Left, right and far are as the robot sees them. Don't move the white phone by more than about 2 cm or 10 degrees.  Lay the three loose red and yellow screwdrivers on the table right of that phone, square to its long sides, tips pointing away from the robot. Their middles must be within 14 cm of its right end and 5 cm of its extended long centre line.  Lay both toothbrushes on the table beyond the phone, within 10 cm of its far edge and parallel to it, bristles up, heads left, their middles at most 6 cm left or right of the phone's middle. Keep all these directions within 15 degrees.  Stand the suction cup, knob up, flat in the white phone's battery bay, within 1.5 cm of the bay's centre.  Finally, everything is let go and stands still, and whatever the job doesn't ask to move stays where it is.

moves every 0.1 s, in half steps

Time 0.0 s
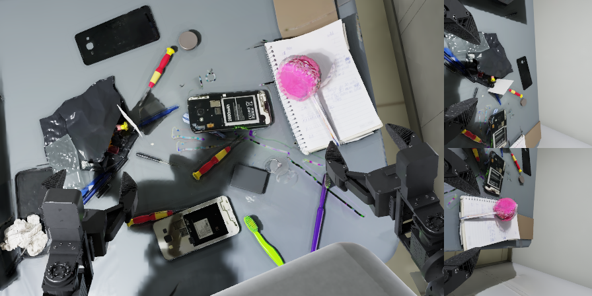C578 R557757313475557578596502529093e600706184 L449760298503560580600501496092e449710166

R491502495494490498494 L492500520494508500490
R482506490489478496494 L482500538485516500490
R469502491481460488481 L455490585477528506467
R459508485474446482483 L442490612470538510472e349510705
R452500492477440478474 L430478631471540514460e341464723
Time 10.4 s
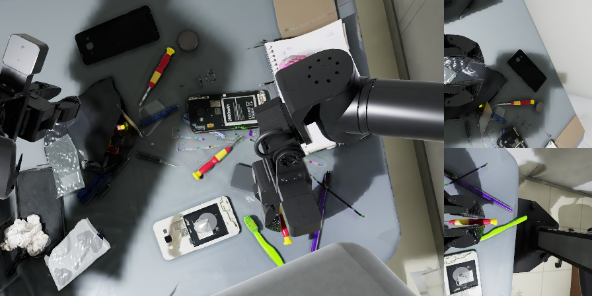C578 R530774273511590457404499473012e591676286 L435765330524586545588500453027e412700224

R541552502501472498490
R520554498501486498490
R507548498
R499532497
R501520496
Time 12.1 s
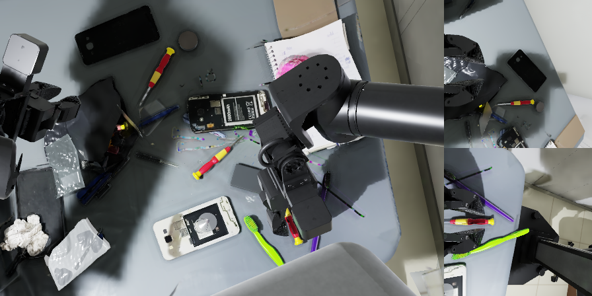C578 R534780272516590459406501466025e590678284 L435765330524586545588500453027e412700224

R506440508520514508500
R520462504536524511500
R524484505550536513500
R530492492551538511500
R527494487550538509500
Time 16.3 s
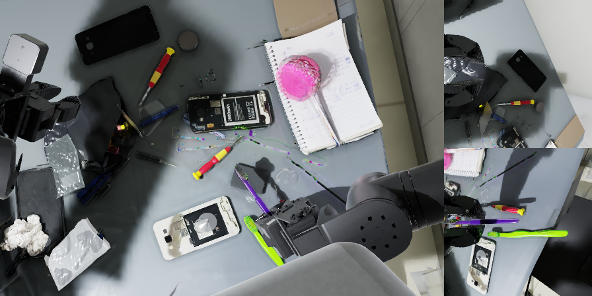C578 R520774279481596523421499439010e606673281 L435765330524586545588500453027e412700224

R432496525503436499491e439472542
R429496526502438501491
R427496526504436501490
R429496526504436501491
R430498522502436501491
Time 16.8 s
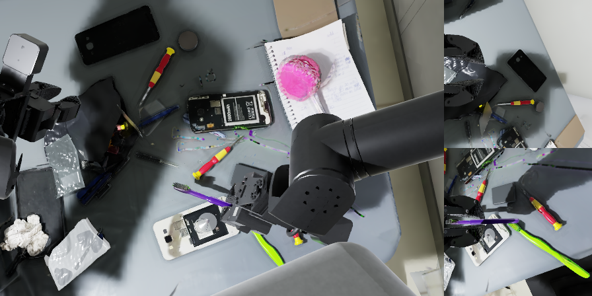C578 R502774283470595508470499405010e587665290 L435765330524586545588500453027e412700224

R434498524503436499491
R434498524503436499491
R435500522503438499491
R437502520503440499491e429486501
R454528515503456499491e448518492
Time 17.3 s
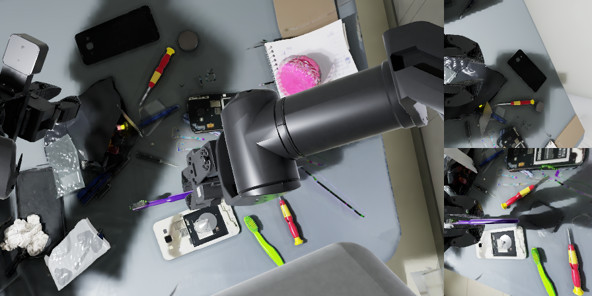C578 R485774288470595492526500403010e568659293 L435765330524586545588500453027e412700224

R469554507502474501491
R489560495498488499504
R504552495
R503534497498500499490e505540489
R502522494e509536490
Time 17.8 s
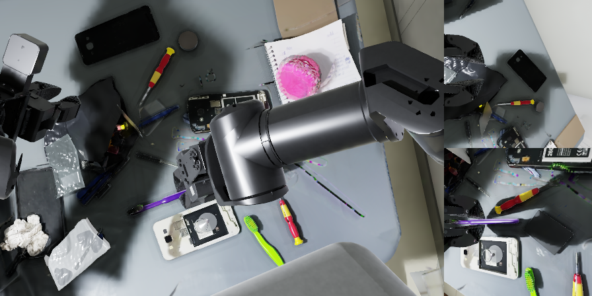C578 R483785289472595490534500406010e563667291 L435765330524586545588500453027e412700224

R496510492497500501516
R497504495500500500516
R499502497500500500514
R499500496500500500506e505510497
R499500496e505510497
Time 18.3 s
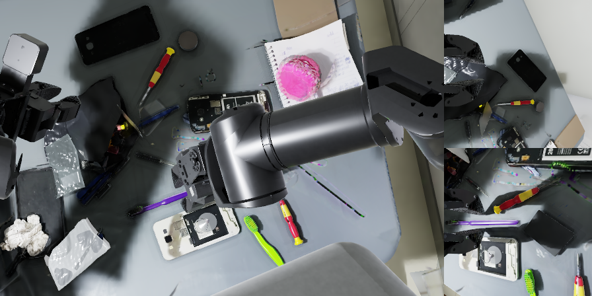C578 R483786289471595491534501406025e564669290 L435765330524586545588500453027e412700224

R498502493
hold
hold
hold
hold
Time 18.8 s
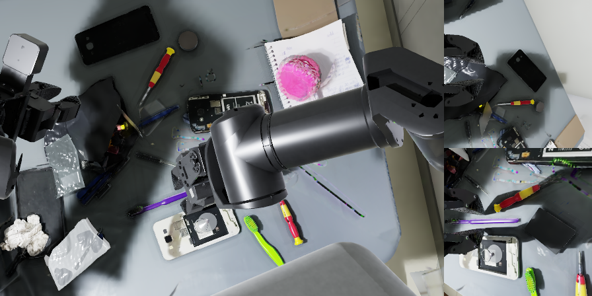C578 R483786288471595490534500406025e564669290 L435765330524586545588500453027e412700224

R500474500
R500448500
R499434510500512500500
R500436513503526499500
R504460514502546494500e519532491
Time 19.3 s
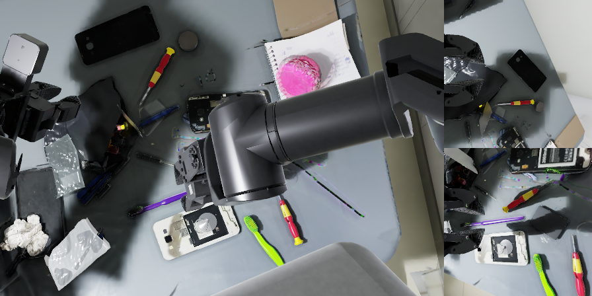C578 R485775290473596495520501402025e567666291 L435765330524586545588500453027e412700224

R504484514500562494500e513566479
R505498506497568495500
R508500507496570492500
R508500509494570494500
R508502509494570494500
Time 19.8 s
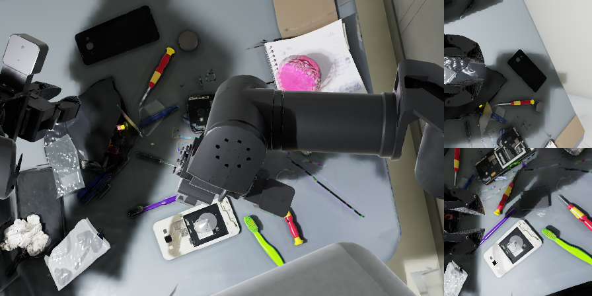C578 R487773293481598508465501406025e569681285 L435765330524586545588500453027e412700224

R512504510494570494500
R516506509492570493500
R518506510490570493500
R516504509489570495500
R516504509491570495500
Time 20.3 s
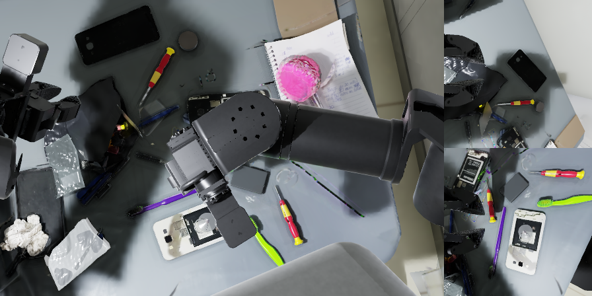C578 R490773296494599511415500448025e572691279 L435765330524586545588500453027e412700224

R515502507490568497500
R513502506488568498500
R514502509488568498500
R512502508489568501500e511516485
R509500505491568503500e512510489
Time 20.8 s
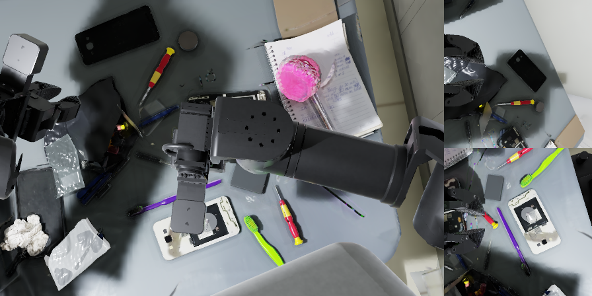C578 R493774300500600503401500517025e574699272 L435765330524586545588500453027e412700224

R516502509491566501500
R515502507491566503500
R512500508490566505500
R508500507492564506500e501510490
R505508506494548505500e502500501
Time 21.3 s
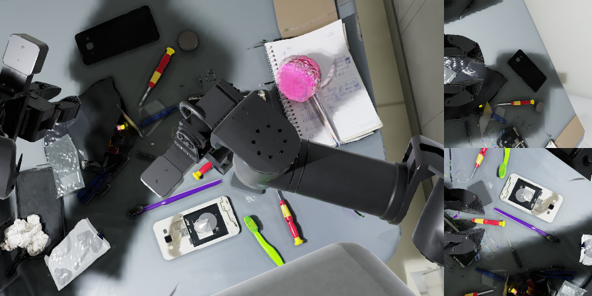C578 R497774303496600496428500570025e575703267 L435765330524586545588500453027e412700224

R505514504497528503500
R505510504499514502500
R502506501
R502500501
hold
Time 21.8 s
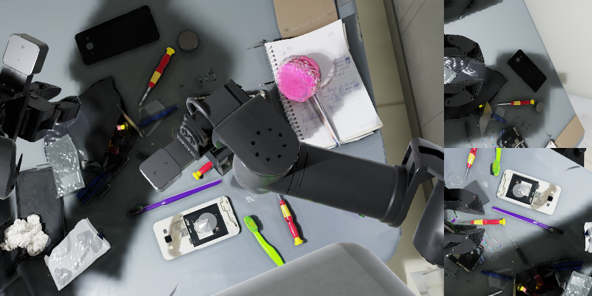C578 R497776303494600495435500576025e575704267 L435765330524586545588500453027e412700224

hold
hold
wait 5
R498520499
R496538499500498500500
R496544492
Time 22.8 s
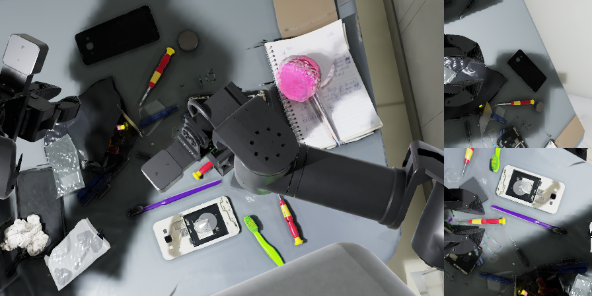C578 R497780304494600496435499576025e574704266 L435765330524586545588500453027e412700224

R494542492e490496505
R495532494e493492510
R499518502
R499508504500498500481
R496502499500498500481
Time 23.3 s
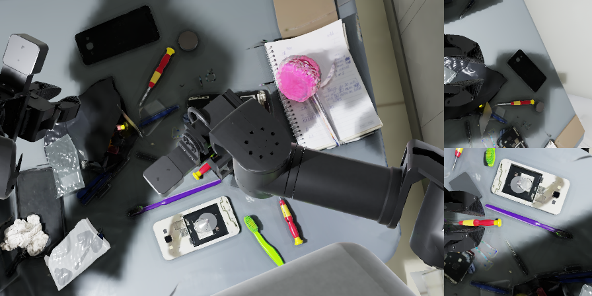C578 R497786303494600495435500576016e574704267 L435765330524586545588500453027e412700224

R496498501500500500487
R496498501
R497484501
R497468501
R497450503e513478525
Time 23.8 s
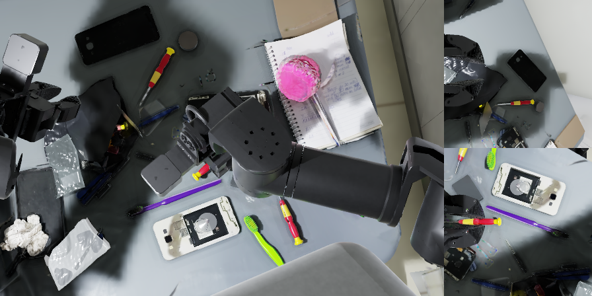C578 R497782302494600494435501576011e574703268 L435765330524586545588500453027e412700224

R499438504e513472531
R498458506
R499486504
hold
hold
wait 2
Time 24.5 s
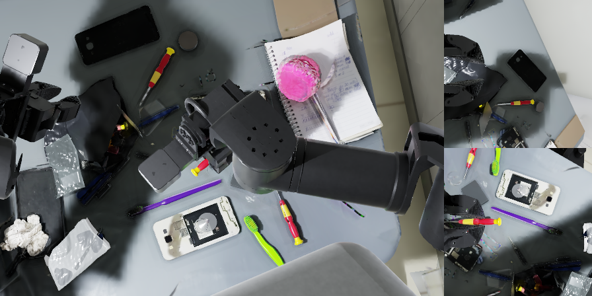C578 R496776303494600495434500576011e577699271 L435765330524586545588500453027e412700224

R515492492500488500490
R530486484500474500490
R559490472500454500504
R581496460500438500500
R593500457503434499500e599456512
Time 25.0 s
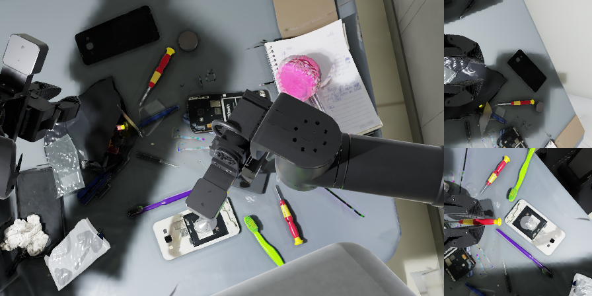C578 R510774295496600493411500545011e592695272 L435765330524586545588500453027e412700224

R591500457503432499500e589450511
R593500457501432498490
R592500459500432500490
R588498460500434500504
R587500462503436499500
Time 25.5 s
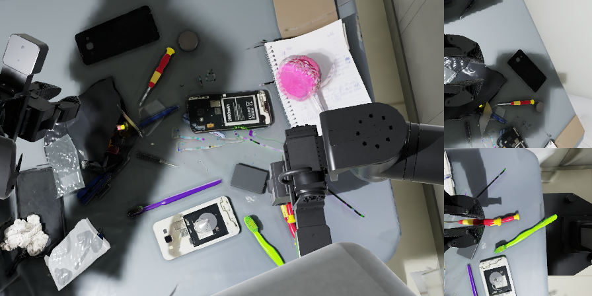C578 R533774283501600492402500482011e609684273 L435765330524586545588500453027e412700224

R563526471502454501500
R541552481500472500490
R522554490499486497490
R508546494499496497504
R497530497
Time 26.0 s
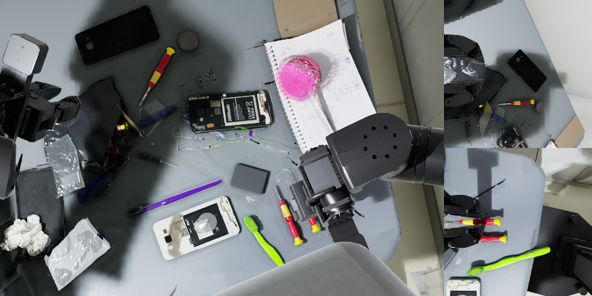C578 R540784280503600494407500464011e612683272 L435765330524586545588500453027e412700224

R499520496
R499510497500500500515
R499506496500500500515
R497504497499500502512
R497502497
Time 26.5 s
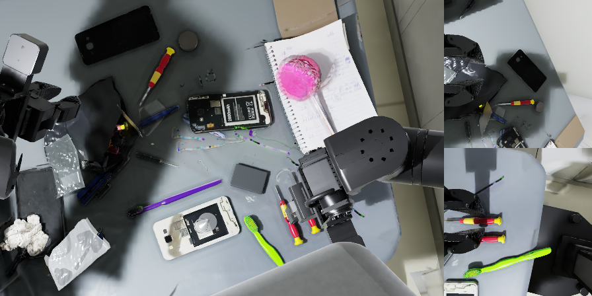C578 R540786280502600494406500465025e611684272 L435765330524586545588500453027e412700224

hold
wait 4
R500474500
R500450500
R487438494508494502500
R476438484513488506500
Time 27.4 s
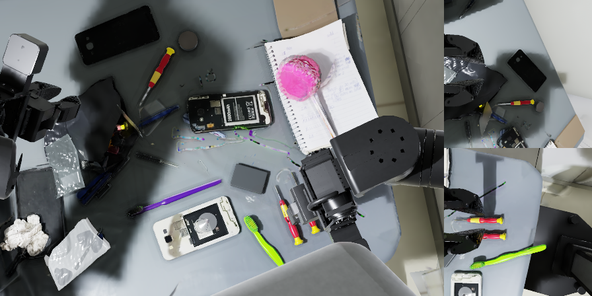C578 R539777278502600496407500462026e614682271 L435765330524586545588500453027e412700224

R458464460521478513500
R444488449533474516500
R441500425528470517500
R442500424526468518500
R457506443518478516500
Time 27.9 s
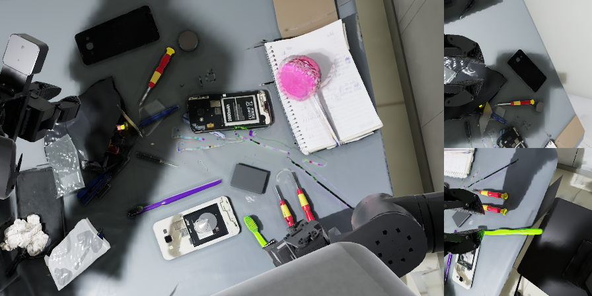C578 R526774267485596522419501442026e615687266 L435765330524586545588500453027e412700224

R472516454509486511500
R488512477503494505500
R494504486
R496498499
hold
Re500506494
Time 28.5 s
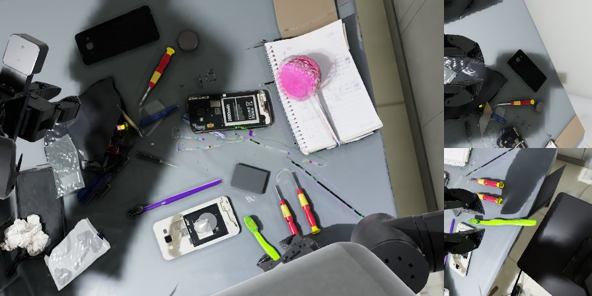C578 R524776263481595524421500438026e615689264 L435765330524586545588500453027e412700224

Re500506494
hold
hold
hold
R499520502
R499538502
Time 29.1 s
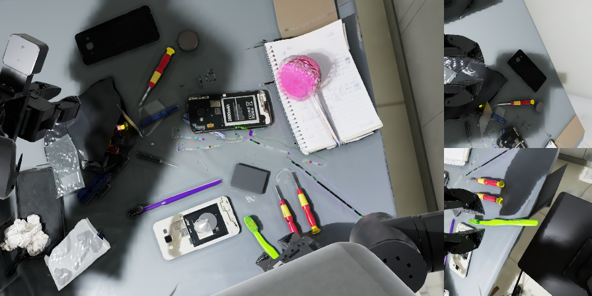C578 R523778264481595524421500438026e615691263 L435765330524586545588500453027e412700224

R499544497
R499542496
R499530496
R500522494
R499510496500498500483
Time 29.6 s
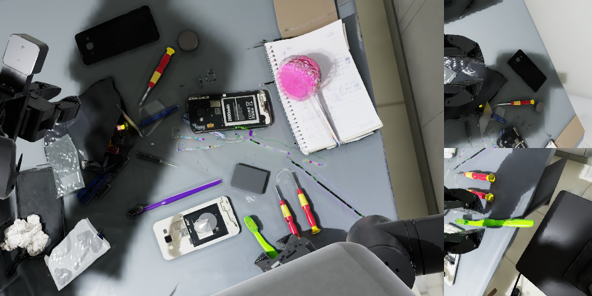C578 R524786264481595524421500438024e613693262 L435765330524586545588500453027e412700224

R499504496500498500483
R497502495500500500487
R497500497500500500495
R499486496498500499495
R499472497498500499495
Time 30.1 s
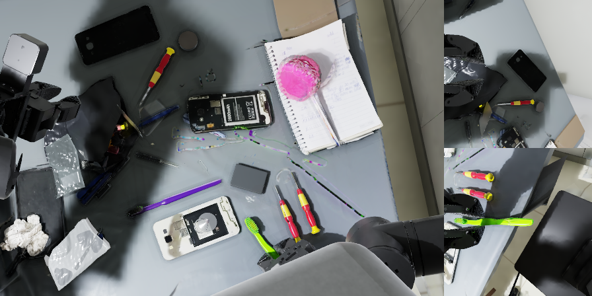C578 R524785263482595524422500438014e613693262 L435765330524586545588500453027e412700224

R497450503
R499436504
R497458503
R496486505
hold
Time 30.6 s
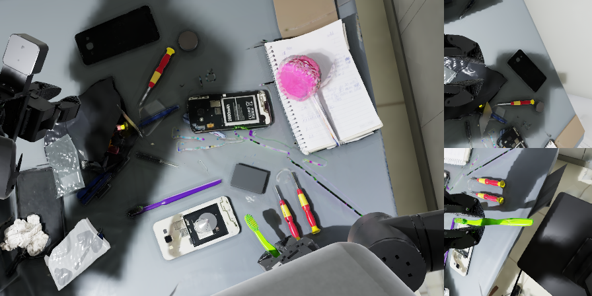C578 R523776263481595524421500438014e615690264 L435765330524586545588500453027e412700224

hold
R486492510500490500490
R473484519500478500490
R441484541503460503504
R423492554501446503500
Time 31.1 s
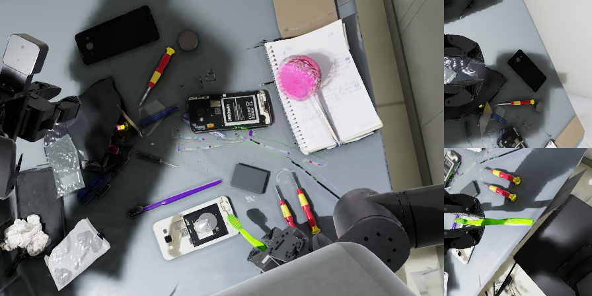C578 R516774266476596517438499422014e607687271 L435765330524586545588500453027e412700224

R415494566504442501490
R414494568504442501490
R415496564504442499490
R417496565504442499504
R419496561502442501500
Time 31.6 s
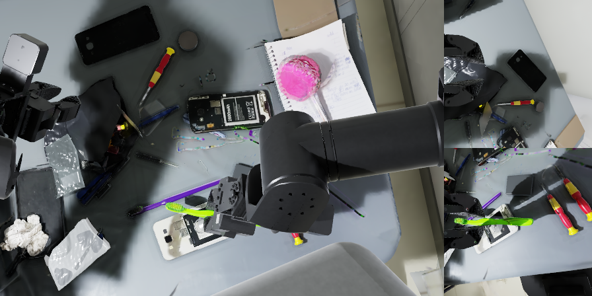C578 R496774279470595504483498401014e585678286 L435765330524586545588500453027e412700224

R420496561504442499490
R424498558504442499490
R425500554504444499504
R452528546505460497500e432492496
R471554533503474497490e450526485
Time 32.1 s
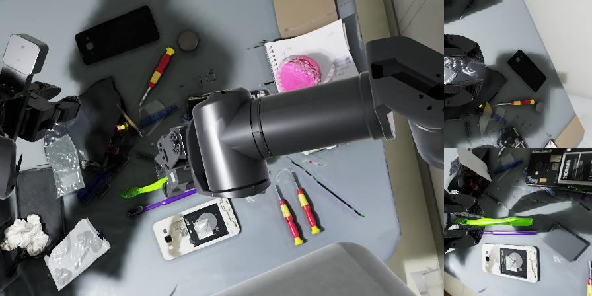C578 R476776293471595490534501406014e562667290 L435765330524586545588500453027e412700224

R490562505499490497490
R499550497500498500504
R501534496
R501522496498500499490
R497510495498500499514
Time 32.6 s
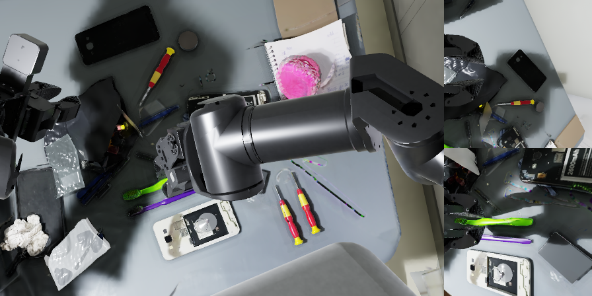C578 R475785294471595489537500407014e559673288 L435765330524586545588500453027e412700224

R499504496500500500512e507522492
R499502496500500500510e509522492
R497502491
R497500495
hold
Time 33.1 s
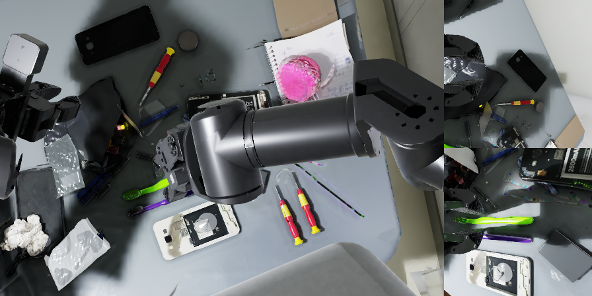C578 R475786293472595489537500407025e560675287 L435765330524586545588500453027e412700224

hold
hold
hold
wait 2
R500476500 L517500507
R500450500 L533502514
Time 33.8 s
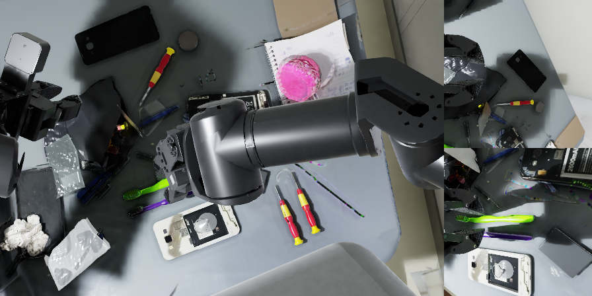C578 R475783293472595488537499407025e562674288 L436765331524586545589500453027e414701226

R519426506502498501505 L567508527
R544416507502498501505 L587512537
R589440509502500501515 L605514541
R617464509501500503513e625470507 L604516543
R639488505500500500521e633476495 L603524540
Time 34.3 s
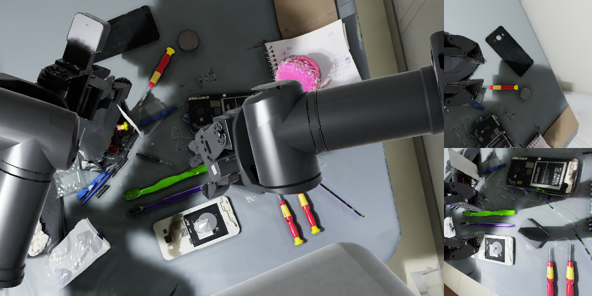C578 R495770294471595489537500407041e582664291 L458769340523586545589500454027e427706236

R638496501500500500515 L599528539
R640500501499500497521 L575532527
R642500502499500497515 L550534520
R641500504500502500522 L519522508
R642500502500502500515 L508508500
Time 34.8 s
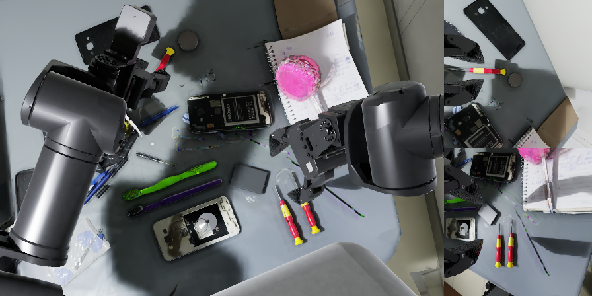C578 R530769295471595489538500407070e612657282 L471775345524586545588500453027e438707242

R639500503501502498521 Le489494503
R635500504501502498514 Le487494502
R600500502500502500513 L495498503
R566502502500502500508
R529500503
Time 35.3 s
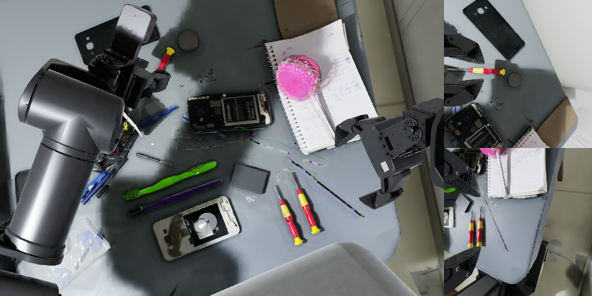C578 R555769295471595489537500407091e630652269 L471775345524586545588500453027e437706243

R511500504
hold
hold
hold
hold
L506520514500504500500
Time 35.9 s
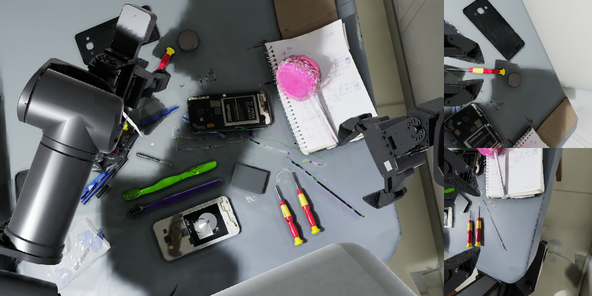C578 R556769295471595489537500407092e631652268 L471776346524586545588500453027e437706243

L512538529500508500500
L512546523
L510542514
L507532504
L504522499
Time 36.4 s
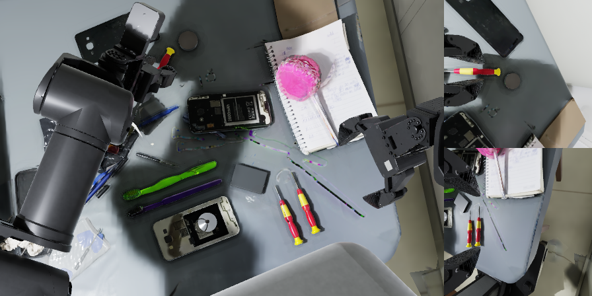C578 R556769295471595489537500407092e631652268 L473785350525586544587500450027e440704247

L502510501500500500481
L502504501500500500481
L502500501500500500486
Le489494503
L502484501e485492502
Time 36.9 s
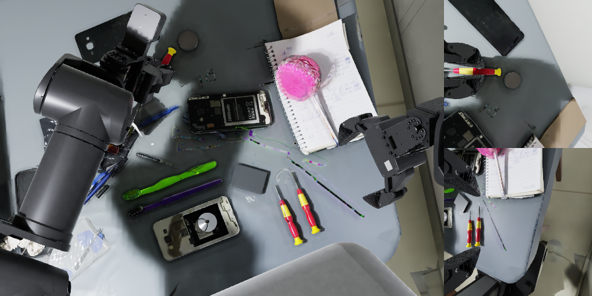C578 R556769295471595489537501407092e631652268 L474785350525586544587500450011e440704248

L496470501
L503448503503500499504
L503434503
L503456505
L503484505
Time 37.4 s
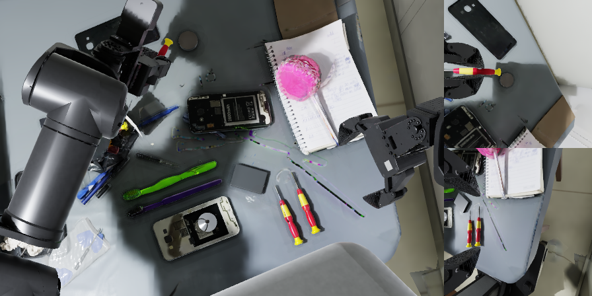C578 R556769295471595489537501407092e631652268 L473775351525586545587500450011e437703248

hold
hold
hold
hold
hold
hold
